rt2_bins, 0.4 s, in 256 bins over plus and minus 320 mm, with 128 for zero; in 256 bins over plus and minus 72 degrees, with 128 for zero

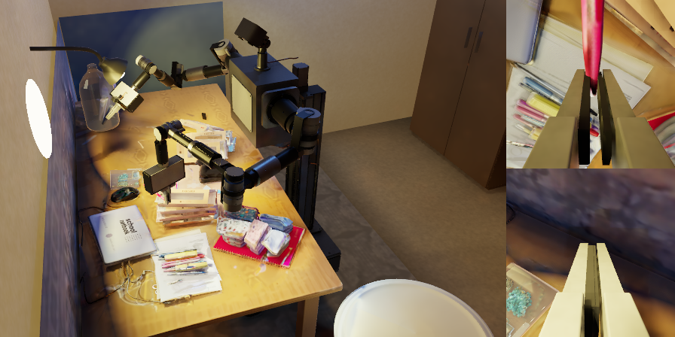R 672 -340 272, 79 23 -57, 35 -93 10, 0. L 557 250 184, 0 -2 -100, -92 -40 1, 3. Base. Head 9 52. Camera 802 1685 1300, -32 -76 -56, -92 38 0

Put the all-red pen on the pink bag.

0 128 128 128 128 128 128 255 123 71 126 129 128 80 255 128 128 128 128 128
